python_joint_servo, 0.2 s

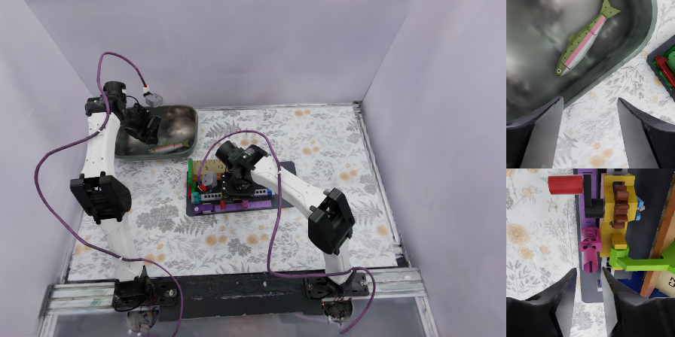R joints 45 113 102 -67 -10 -47, 284 -17 128, 2 26 -96, 100 6 4, 29. L joints 4 132 137 -73 20 38, 502 310 169, 39 -32 -87, -60 -80 2, 59. Camera -81 -27 966, 48 -3 -88, -4 -100 1
right.servo_j([0.781, 1.978, 1.779, -1.162, -0.180, -0.823])
right.gripper.move(0.029)
left.servo_j([0.078, 2.297, 2.394, -1.272, 0.351, 0.655])
left.gripper.move(0.059)

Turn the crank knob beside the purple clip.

right.servo_j([0.790, 1.872, 1.748, -1.148, -0.142, -0.605])
right.gripper.move(0.030)
left.gripper.move(0.060)
